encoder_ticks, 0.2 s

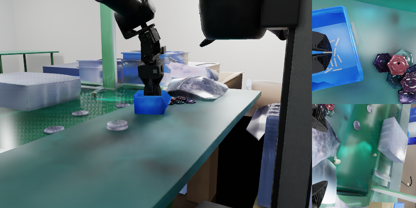R joints 32 -8 -60 -138 -2 42 77, 268 -455 227, 76 29 -58, 36 -93 1, 92. L joints -77 13 -106 -97 93 62 23, 296 -45 18, 3 -17 -99, -98 -17 0, 1. Camera -196 867 257, 45 -86 -22, -88 -47 0
2412,1959,1360,473,2022,2532,2921,92,1171,2197,838,942,3111,2751,2309,1

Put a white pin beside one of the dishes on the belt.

2412,1959,1360,473,2022,2532,2921,92,1163,2203,845,932,3123,2757,2318,0
